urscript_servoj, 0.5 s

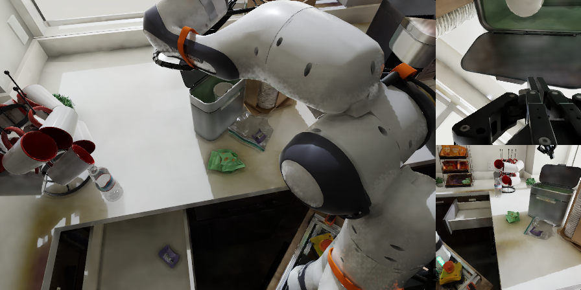R joints 0 12 -20 -83 -18 118 -6, 663 -295 373, 25 -44 -86, 20 89 -40, 7. Camera 183 229 789, 36 -47 -81, -81 -59 -1
servoj([-0.0036, 0.2153, -0.3542, -1.4537, -0.3151, 2.0576, -0.0969])
rq_move(235)

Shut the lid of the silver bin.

servoj([0.0044, 0.4427, -0.3594, -1.3458, -0.3703, 2.2174, 0.0451])
rq_move(233)
